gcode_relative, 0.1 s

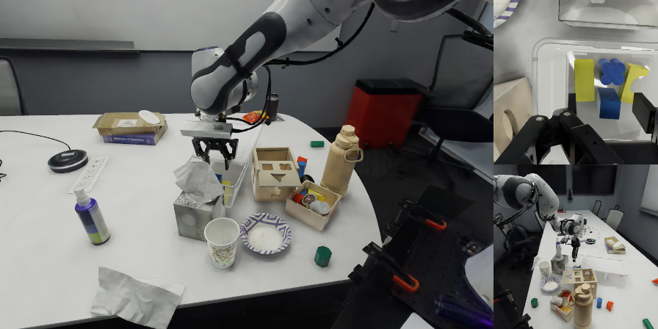R 693 101 142, -8 1 -100, 83 56 -6, 60. Camera 172 513 609, 57 -59 -57, -71 -71 3

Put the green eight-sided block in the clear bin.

G91 G1 X-13.1 Y-1.7 Z7.9 A-0.1 B-0.1 C-2.2 S60.0
